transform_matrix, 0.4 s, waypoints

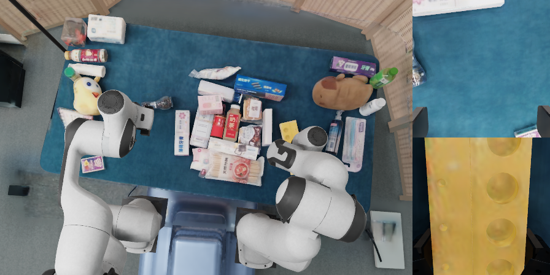R 361 -363 17, 0 0 -100, -30 95 0, 66. L 325 260 296, -3 0 -100, -100 1 3, 85. Camera 141 -17 1507, 15 2 -99, 12 -99 0
right matrix: -0.953 -0.303 -0.002 0.361 -0.303 0.953 0.000 -0.363 0.002 0.001 -1.000 0.017; gripper: 0.066
left matrix: -0.008 -1.000 -0.027 0.325 -1.000 0.008 0.003 0.260 -0.003 0.027 -1.000 0.296; gripper: 0.085

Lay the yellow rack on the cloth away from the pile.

right matrix: -0.953 -0.301 0.000 0.361 -0.301 0.953 -0.002 -0.364 0.001 -0.002 -1.000 0.017; gripper: 0.032
